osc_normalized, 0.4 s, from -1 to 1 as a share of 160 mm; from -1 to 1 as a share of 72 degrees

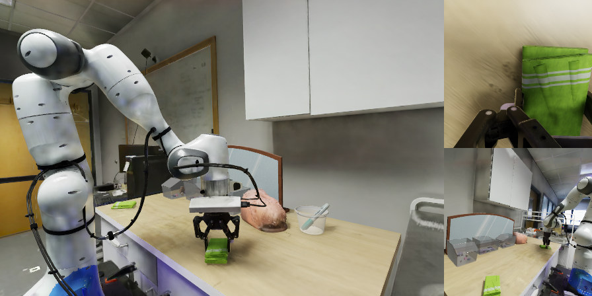R 320 -244 21, 2 0 -100, -61 79 -1, 64. Camera -133 -703 352, 72 69 -4, 69 -72 -3

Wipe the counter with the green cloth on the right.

[-0.031, -0.427, -0.004, 0.005, 0.001, -0.132, -0.23]
